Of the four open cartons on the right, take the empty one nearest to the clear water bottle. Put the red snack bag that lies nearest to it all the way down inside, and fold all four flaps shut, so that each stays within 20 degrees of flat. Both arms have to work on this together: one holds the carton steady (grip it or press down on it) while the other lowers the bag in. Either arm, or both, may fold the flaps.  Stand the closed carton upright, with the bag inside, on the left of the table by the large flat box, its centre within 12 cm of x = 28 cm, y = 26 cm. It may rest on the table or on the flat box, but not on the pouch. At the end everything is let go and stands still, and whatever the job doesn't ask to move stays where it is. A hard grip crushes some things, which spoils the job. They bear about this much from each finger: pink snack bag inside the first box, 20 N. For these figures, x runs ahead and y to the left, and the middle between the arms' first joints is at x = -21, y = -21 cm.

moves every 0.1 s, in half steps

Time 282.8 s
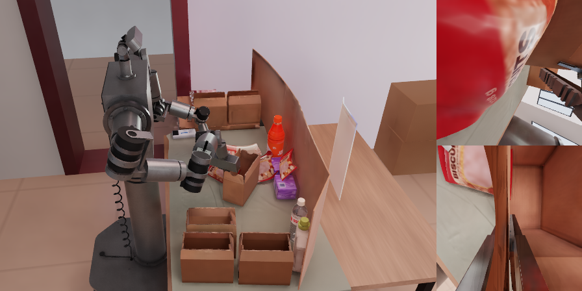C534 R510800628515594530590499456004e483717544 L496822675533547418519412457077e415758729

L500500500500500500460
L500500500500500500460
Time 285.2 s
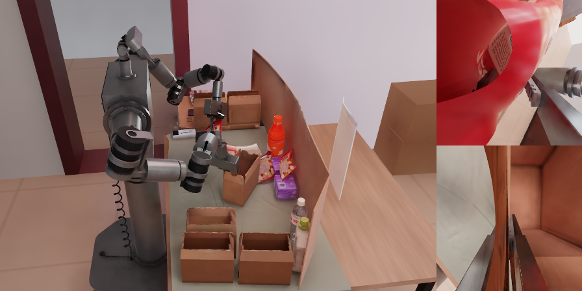C534 R510801627515594530590499456004e483717544 L493768679492583444442451436031e447733744

L506450489518530487490
L506450487518530487490
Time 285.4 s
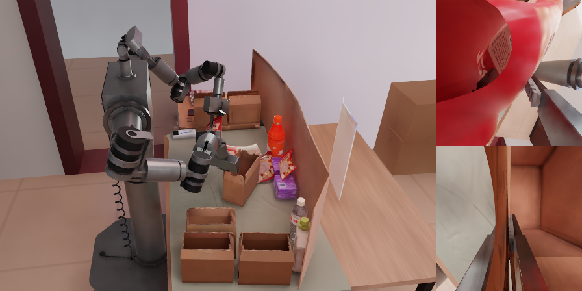C534 R510801627515594530590499456004e483717544 L493763677490587451432458440031e453728741

L506452487518530487490
L506454487518530489490
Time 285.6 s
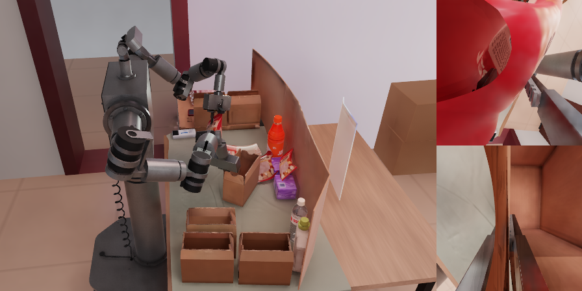C534 R510801627515594530590499456004e483717544 L494758676489590458424465445031e458722739

L506458487518528489490e541432482
L506458485518530487490e539428484
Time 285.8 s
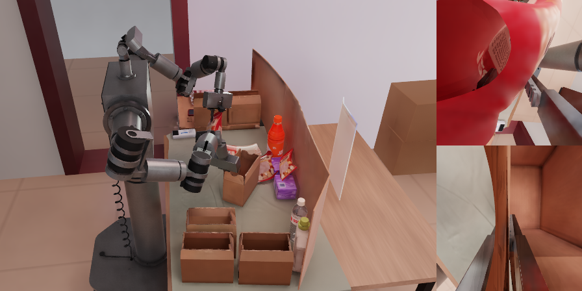C534 R510801627515594530590499456004e483717544 L495753674489593466417472452031e462715736

L506462487518530487490
L506464487518530489490
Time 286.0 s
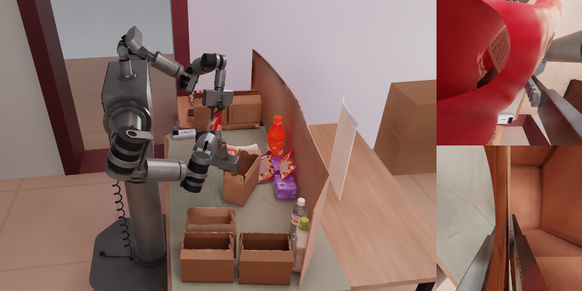C534 R510801627515594530590499456004e483717544 L495750673489596473411479460031e466709733

L506468489518530489490
L506468489518530487490
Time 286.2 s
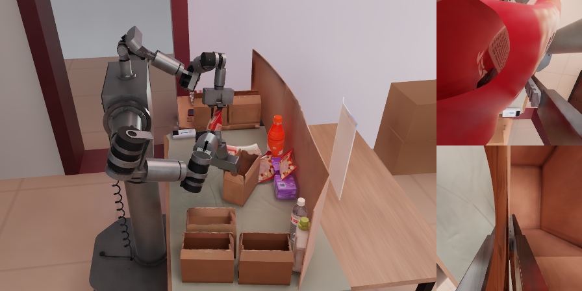C534 R510801627515594530590499456004e483717544 L496746672491598481406486470031e468704729

L504472488518528487490
L504474488518528487490
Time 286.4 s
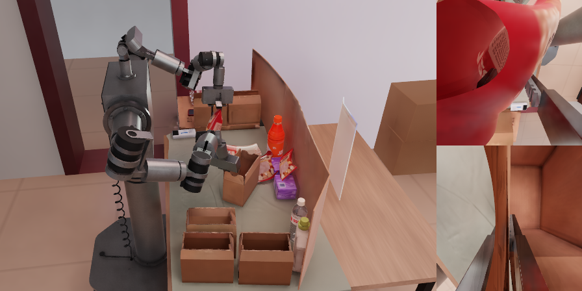C534 R510801627515594530590499456004e483717544 L496743671494599488402492480031e470700725

L505480493518530489490
L505484495518530489490
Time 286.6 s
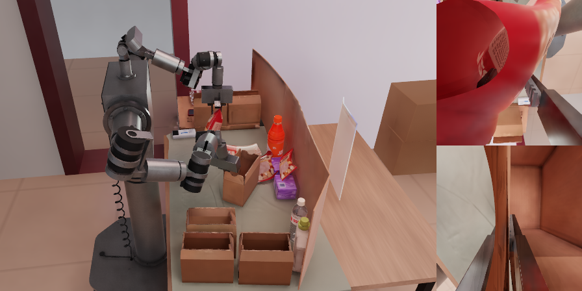C534 R510801627515594530590499456004e483717544 L497741670498600496400497491031e471697721

L503492496511516494490
L500498498
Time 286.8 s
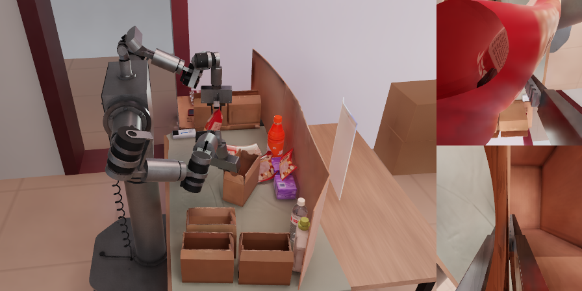C534 R510801627515594530590499456004e483717544 L497741669499600499400499496031e471695719

hold
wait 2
R481500507500496498497e498502502
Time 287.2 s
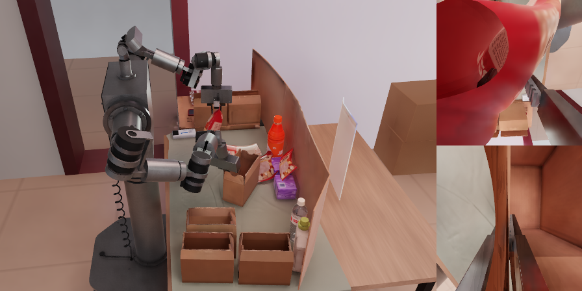C534 R510800628515594530590499457004e483717544 L497741669499600499400499496030e471695719

R432504522498484498497e493504507
R382506533498472500497e488508514
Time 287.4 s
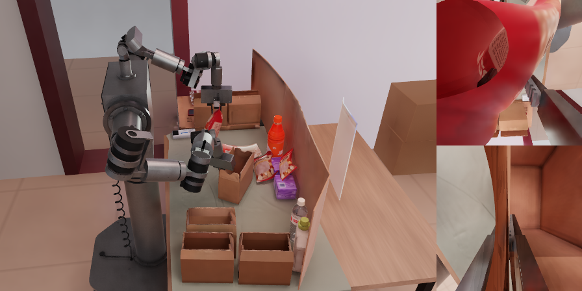C534 R500800631513594531593499464004e482718545 L497741669499600499400499496030e471695719

R349506534500466502497e483510516
R359504523500470500497e486510514
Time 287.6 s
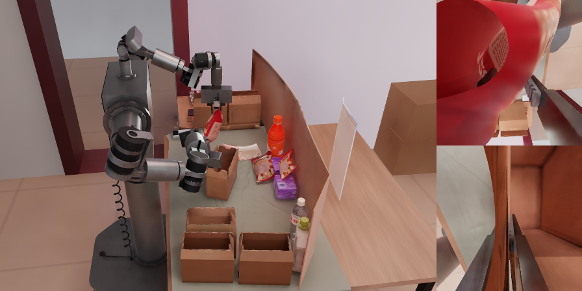C534 R484801635509594533597499476004e481719547 L497741669499600499400499496030e471695719

R407500512502480500497e491506509
R463500504500490500497e495502503
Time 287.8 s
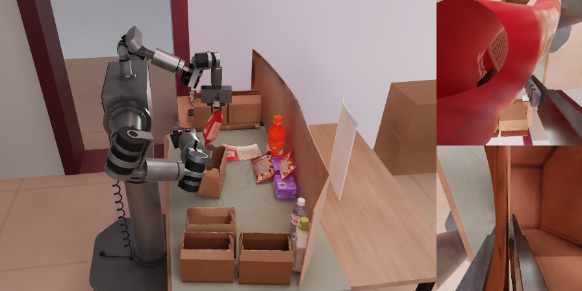C534 R476801636507594533598499482004e480719548 L497741669499600499400499496030e471695719

R494500501
hold
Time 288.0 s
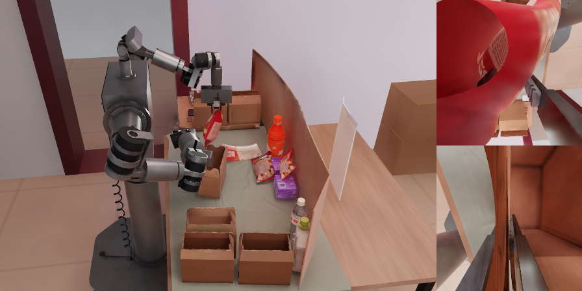C534 R476801636507594533598499482004e479719548 L497741669499600499400499496030e471695719

hold
hold
L503512494e499510496
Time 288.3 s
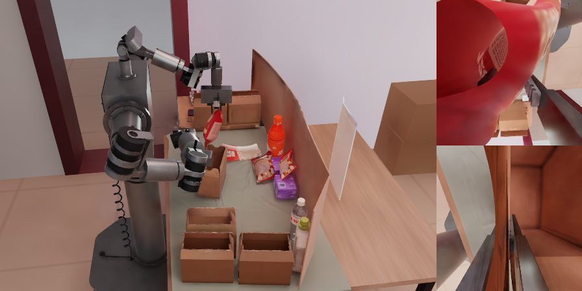C534 R476801636507594533598499482004e479719548 L497741669500600499400499495030e471696719

L507546479500498500490e497536479
L510588461e490568460
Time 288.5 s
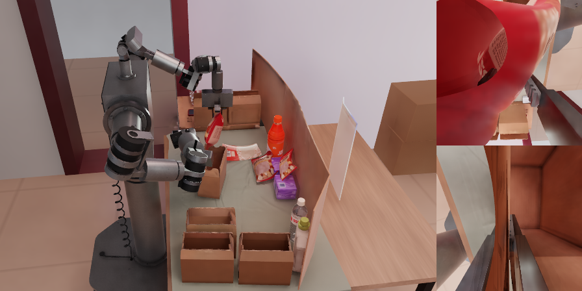C534 R476801636507594533598499482004e479719548 L498747666500600499400500494030e471701716

L508618449502498502490e480588442
L499632443504498503490e470592433
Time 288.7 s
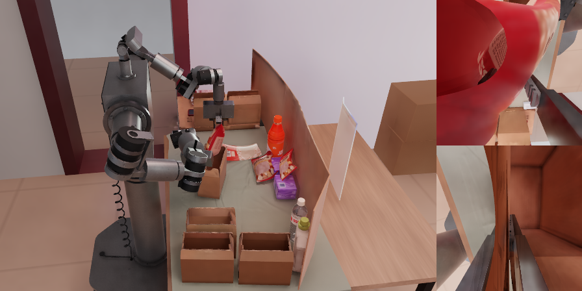C534 R476801636507594533598499482004e479719548 L499761661499600501400499493030e468710710

L487632441504500501490e462592431
L478616448504502499490e457580437
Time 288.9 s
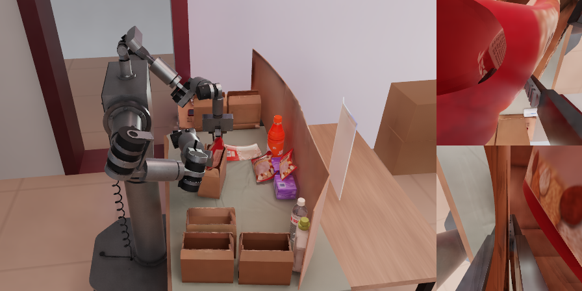C534 R476801636507594533598499482004e479719548 L498774655500600502400500493030e464719703

L476590458504504499490e461560448
L482554473e475532466
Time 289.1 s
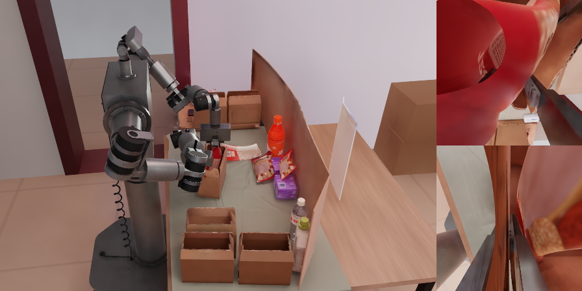C534 R476801636507594533598499482004e479719548 L495783651500600504400500495030e461725699

L494520489e490510484
L499504496
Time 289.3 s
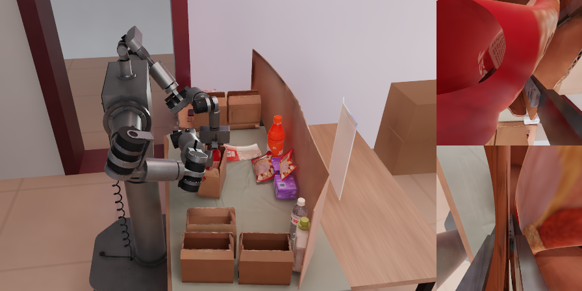C534 R476801636507594533598499482004e479719548 L495784651500600504400500495030e460726698

hold
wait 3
L501508508488500500490
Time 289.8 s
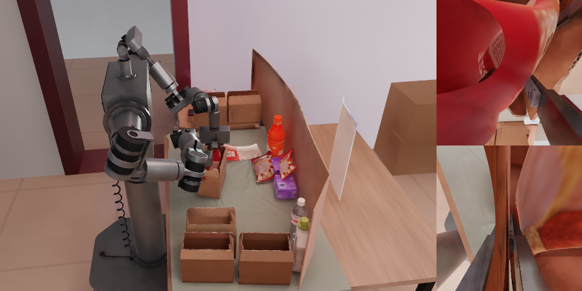C534 R476801636507594533598499482004e479719548 L495784650500600502400500496030e459727699

L502516516476500500490
L502516516480500501490
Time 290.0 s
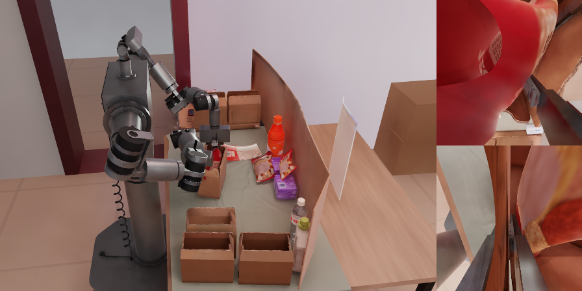C534 R476801636507594533598499482004e479720548 L495786652500600493400500496029e458731705

Re493518495 L502516514478500501490
Re491520493 L502520514468500499490
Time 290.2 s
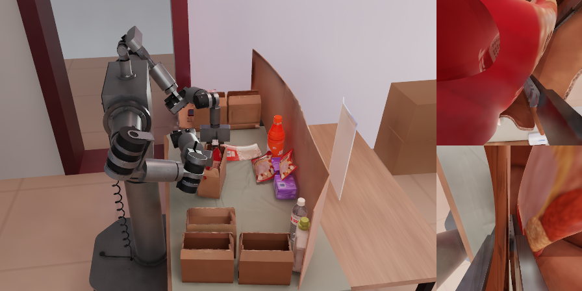C534 R476801636507594533598499482004e479721547 L496787653500599483400500496029e456734710

L500514512480498499490e471536532
L499516508486498500490e471532516
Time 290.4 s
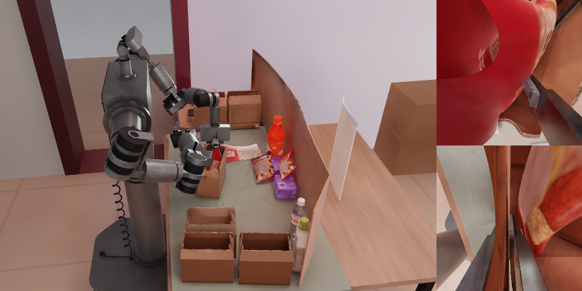C534 R476801636507594533598499482004e478721547 L496789655501597477400500495029e452738714

L499522504480500501490
L500526510476500500490
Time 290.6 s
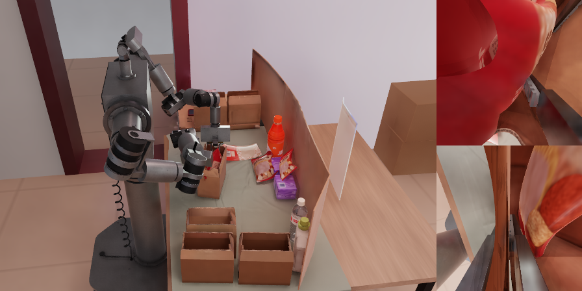C534 R476801636507594533598499482004e478722547 L496792655501595469400500496029e449741717

L499526506480500499490
L499528504482498499490
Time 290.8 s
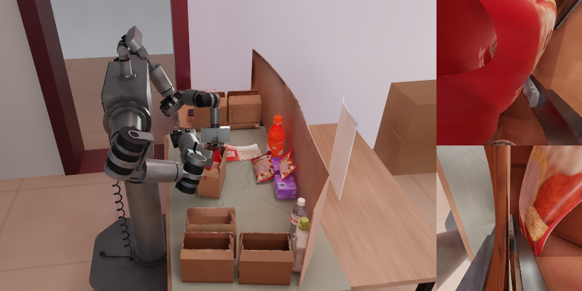C534 R476801636507594533598499482004e478722547 L496794656501592462400500496029e446744721

L499528504482500499490
L499528506484500502490
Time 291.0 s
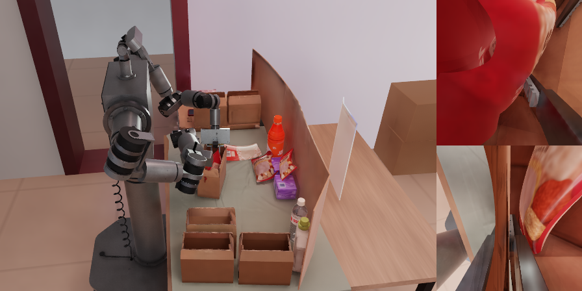C534 R476801635507594533598499482004e478722547 L496797656502590456400500496028e443746723

L498518502490498500490
Re497510495 L499516504512498500490
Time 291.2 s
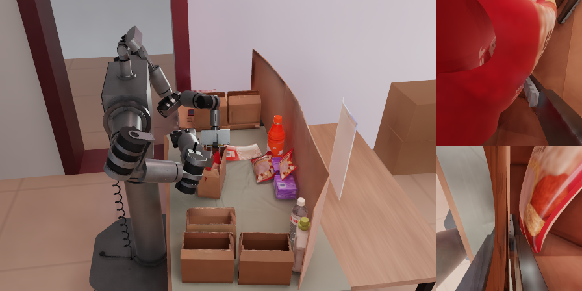C534 R476802635507594532598499483004e478722547 L497799657502589455400500495028e443746723

Re497510495 L500520510532500501490
L499510506522502501515
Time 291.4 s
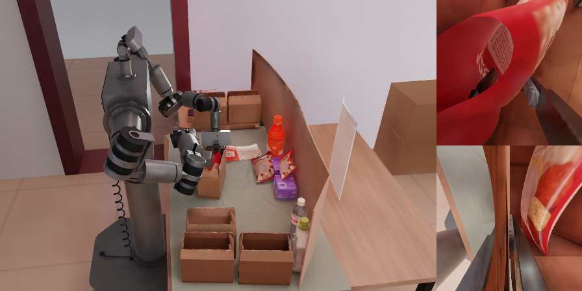C534 R476802635507594532598499482004e477723547 L497801658502594465400500495031e445745721

L498502500506502501515
L500500500500500500509
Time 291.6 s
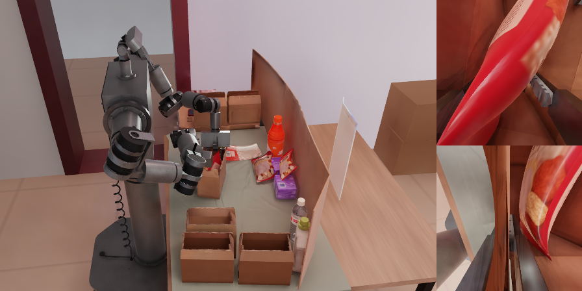C534 R476802635507594532598499482004e477723547 L496801658501594466400500495044e445745720

hold
hold
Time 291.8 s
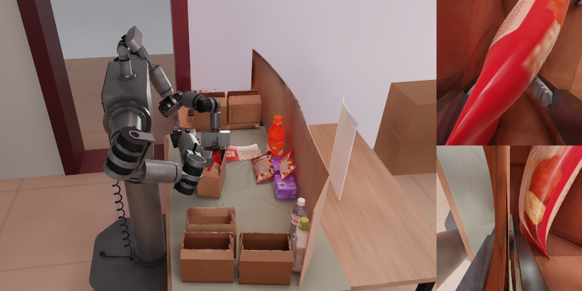C534 R476801635507594532598499482004e477723547 L496801658501594466400500495044e445745720

hold
R502500500500500500523
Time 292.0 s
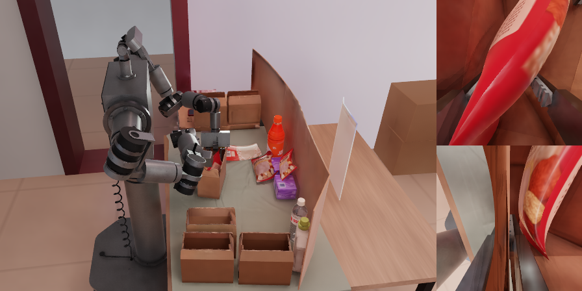C534 R476801635507594532598499482011e477723547 L496801658501594466400500495044e445745720

R500500500500500500523
R500500498500500500509
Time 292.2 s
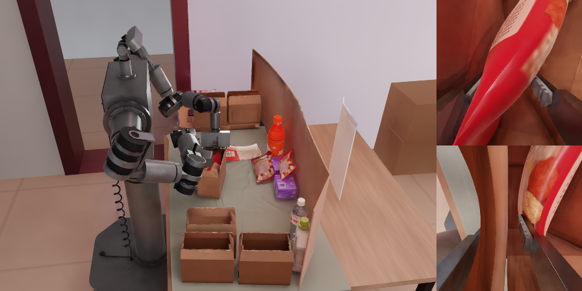C534 R476801635507594532598499482027e477723547 L496801658501594466400500495044e445745720

hold
hold
hold
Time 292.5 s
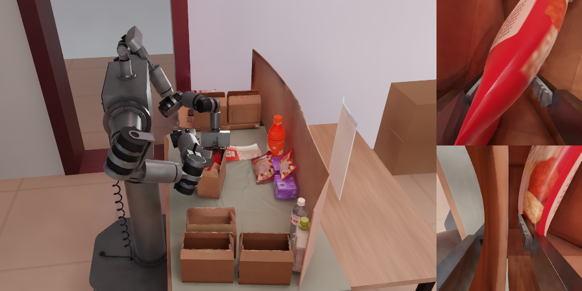C534 R476801635507594533598499482027e478723547 L496801658501594466400500495044e446744720

R497476491 L498472512502508500500
R496452485502502500500 L497442522502516500500
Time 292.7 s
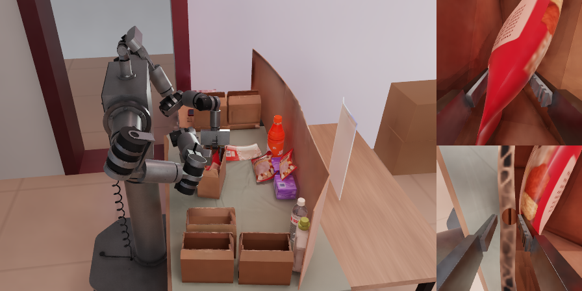C534 R475798635506594533598500482027e479722546 L495797659499594467400499500044e447743721

R501440480 L500432526502516498500
R500436474 L498434528502516500500
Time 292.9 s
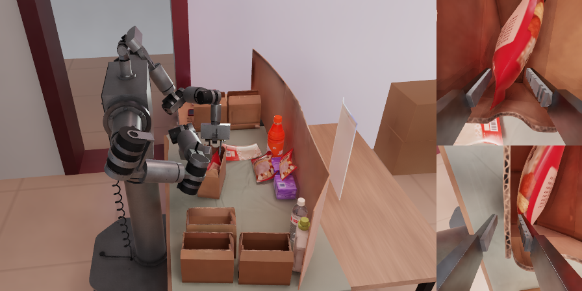C534 R475791632507594534598499482027e482720543 L495790662497594467400499506044e450740723

R503436470 L498434528502516500500
R505438468e512502476 L500432526502516498500
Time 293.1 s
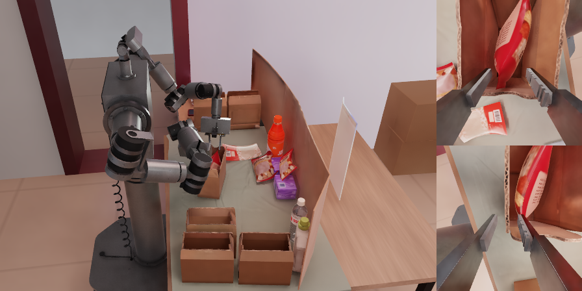C534 R475784629507594534598499482027e484718541 L495783664496595468401499512044e452737725

R501466482e500514486 L500464514502510500500
R501494494 L501490504
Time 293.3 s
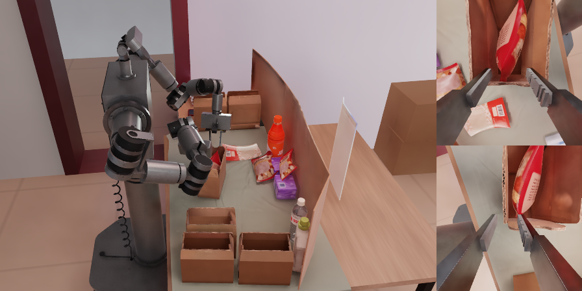C534 R475781628507594534598499481027e484719540 L495780666495595469401500515044e454735725

hold
hold
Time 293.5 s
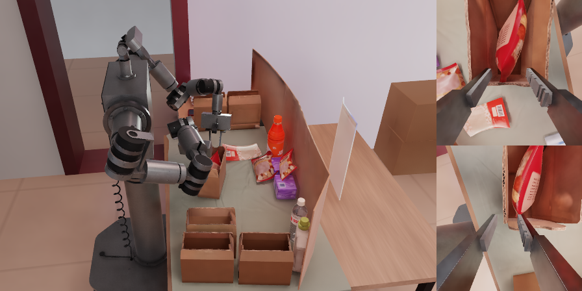C534 R475781628507594534598499481027e484720540 L495780666495595469401499515044e454735725

hold
hold
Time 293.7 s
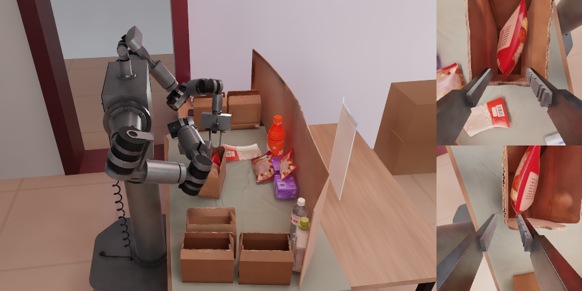C534 R475781628507594534598499481027e484720540 L495780666495595469401499515044e454735725

hold
hold
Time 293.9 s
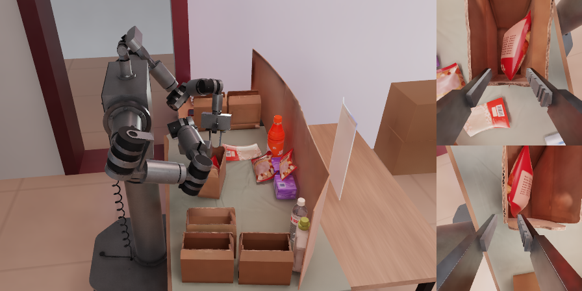C534 R475781628507594534598499481027e484720540 L495780666495595469401499515044e454735725

hold
hold
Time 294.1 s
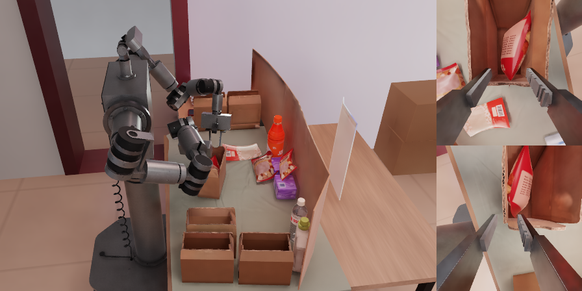C534 R475781628507594534598499481027e484720539 L495780666495595469401499515044e454735726

R503498490500500500474 L500500512500500498507
R507496481498498500474 L500500524500500498507
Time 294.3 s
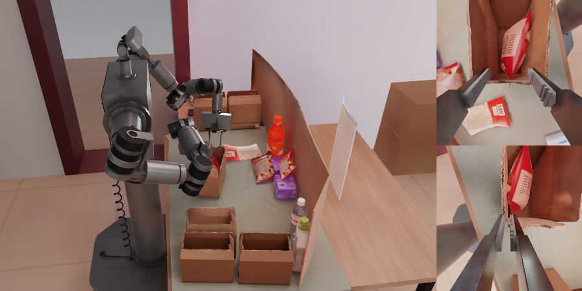C534 R476781626507594534598499482004e485720538 L495779667495595469401500515049e453735727

R512496477498498500494 L502500529
R512496477e499518480 L502498527
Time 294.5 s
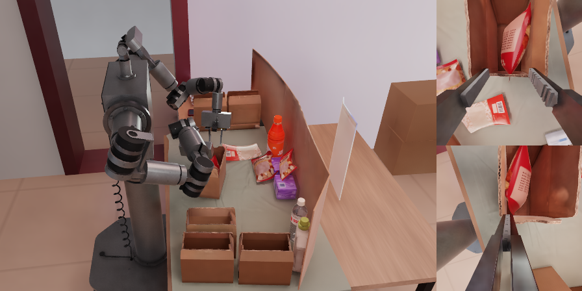C534 R477781624507594533598499482000e485720537 L496779670496595469401500515050e453735729

R508500477e495524479 L502502527
R503506478 L504508527
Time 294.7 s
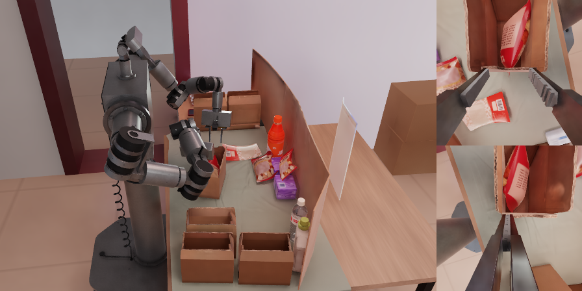C534 R477781622507594533598499482000e485722534 L496780673496595469401500515050e452735731

R505508479 L504510527
R505508479 L504510525
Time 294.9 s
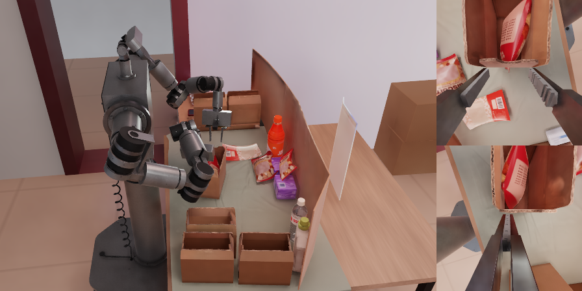C534 R478782619507594533598499482000e485723532 L496781676496595469401500515050e452735732

R504516484 L504518517
R503524492 L502524510
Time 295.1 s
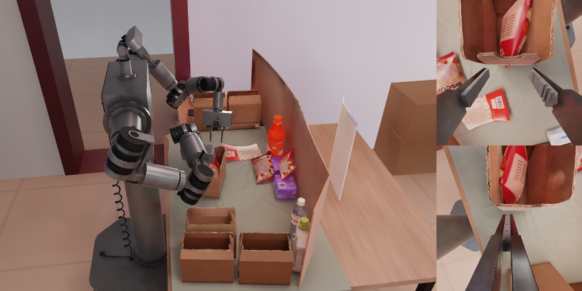C534 R479783618507594533598499482000e485724530 L497783677495595469401500515050e451735733

R503524494 L501524508
R503520505 L499520496
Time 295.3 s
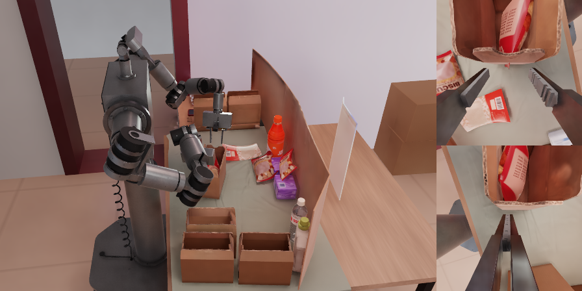C534 R479786617507594533598499482000e485725530 L497785678495595469401500515050e450736734

R504516517 L497516481
R505516523 L495516477
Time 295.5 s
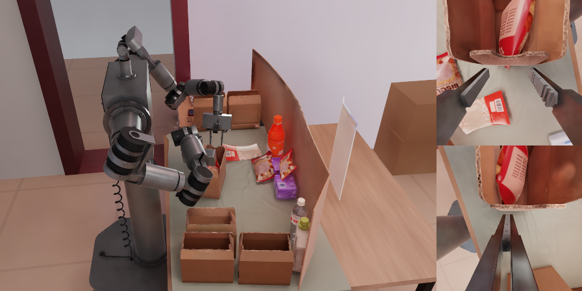C534 R480788619507594533598499482000e484726531 L496787676496595469401500515050e450737733

R501512518 L497514481
R501510518 L497510481
